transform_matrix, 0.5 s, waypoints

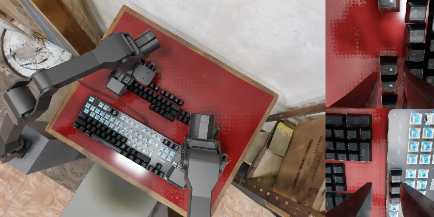R 295 -171 124, 4 3 -100, -100 -2 -4, 23. L 412 117 39, 2 0 -100, -100 1 -2, 21. Camera 292 -84 890, 8 6 -99, 53 -85 0
right matrix: 0.025 -0.999 0.041 0.295 -0.999 -0.024 0.029 -0.171 -0.028 -0.042 -0.999 0.124; gripper: 0.023
left matrix: -0.006 -1.000 0.016 0.412 -1.000 0.006 -0.001 0.117 0.001 -0.016 -1.000 0.039; gripper: 0.021

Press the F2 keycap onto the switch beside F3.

right matrix: 0.028 -0.999 0.041 0.295 -0.999 -0.027 0.028 -0.172 -0.027 -0.042 -0.999 0.124
left matrix: -0.003 -1.000 0.022 0.412 -1.000 0.003 -0.001 0.117 0.001 -0.022 -1.000 0.027; gripper: 0.022
